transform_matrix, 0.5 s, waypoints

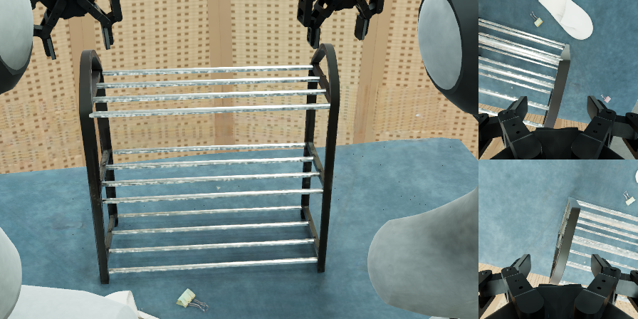R 442 -228 463, 18 -3 -98, -14 99 -6, 75. L 471 179 467, 17 -4 -99, -15 99 -6, 75. Camera -424 119 779, 84 -18 -51, -21 -98 0
right matrix: -0.973 -0.144 0.178 0.442 -0.152 0.988 -0.030 -0.228 -0.172 -0.056 -0.984 0.463; gripper: 0.075
left matrix: -0.975 -0.150 0.165 0.471 -0.159 0.987 -0.038 0.179 -0.157 -0.063 -0.986 0.467; gripper: 0.075

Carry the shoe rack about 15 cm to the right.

right matrix: -0.977 0.120 0.175 0.478 0.118 0.993 -0.020 -0.227 -0.176 0.001 -0.984 0.475
left matrix: -0.974 0.122 0.192 0.524 0.120 0.993 -0.021 0.175 -0.193 0.003 -0.981 0.477
